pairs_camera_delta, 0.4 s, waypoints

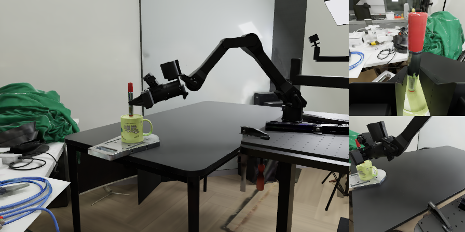R -159 -51 1078, -95 29 12, 6 -20 98, 15. Camera 335, 0 -98 -20

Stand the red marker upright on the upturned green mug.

position x=+0 y=+1 z=+0 rotation rx=+0.2 ry=+0.1 rz=-0.3 grip=+20
